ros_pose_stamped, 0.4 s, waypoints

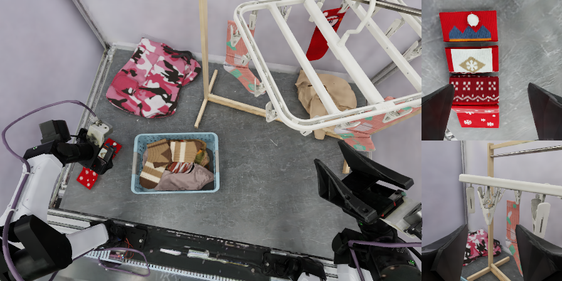R 276 -215 443, 60 60 53, 71 -71 0, 57. L 250 415 60, 34 -18 -92, -39 -92 4, 85. Camera 149 0 858, 28 5 -96, 17 -99 0
right_pose: {position: {x: 0.2761, y: -0.2145, z: 0.4429}, orientation: {x: -0.449, y: -0.188, z: -0.808, w: 0.333}}
right_gripper: {position: 0.0573}
left_pose: {position: {x: 0.2496, y: 0.4145, z: 0.0604}, orientation: {x: 0.961, y: -0.191, z: 0.189, w: 0.056}}
left_gripper: {position: 0.0852}

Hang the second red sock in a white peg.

right_pose: {position: {x: 0.2777, y: -0.2145, z: 0.4412}, orientation: {x: -0.451, y: -0.186, z: -0.806, w: 0.335}}
right_gripper: {position: 0.0579}
left_pose: {position: {x: 0.2951, y: 0.4109, z: 0.0735}, orientation: {x: 0.952, y: -0.168, z: 0.252, w: 0.046}}
left_gripper: {position: 0.0861}
